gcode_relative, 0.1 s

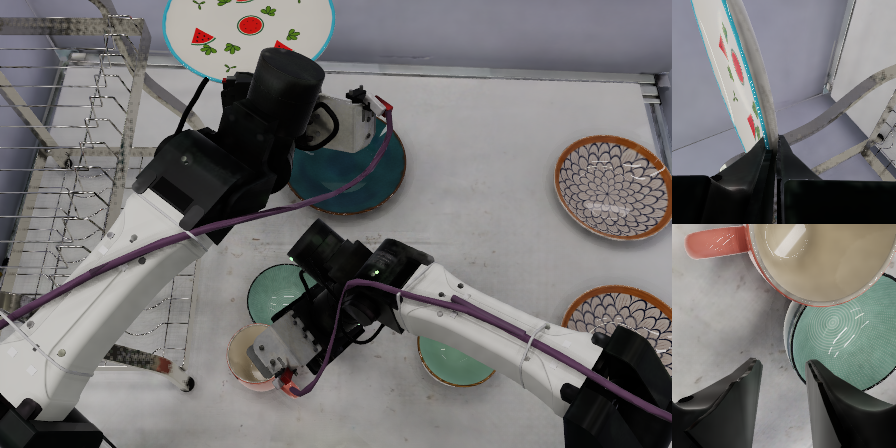R 219 52 101, -14 47 -87, 73 64 23, 34. L 432 133 363, 89 1 -46, -46 -3 -89, 3. Camera -9 25 908, 43 0 -90, 3 -100 1

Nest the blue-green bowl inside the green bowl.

T1 G91 G1 X1.3 Y1.4 Z-2.1 A0.0 B0.0 C0.0 S25.6
T2 G91 G1 X0.0 Y0.0 Z0.0 A0.0 B0.0 C0.0 S0.0
